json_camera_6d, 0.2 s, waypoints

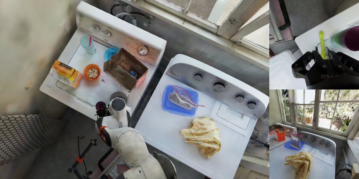R -136 172 1294, -16 28 95, -55 -82 16, 34. Camera 1375, 0 -20 -98
{"arm": {"position": [-0.136, 0.172, 1.294], "rotation": [-0.821, 0.494, -0.286, -0.548, -0.822, 0.156], "gripper": 0.034}}

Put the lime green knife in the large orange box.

{"arm": {"position": [-0.137, 0.170, 1.299], "rotation": [-0.833, 0.473, -0.287, -0.524, -0.841, 0.135], "gripper": 0.034}}
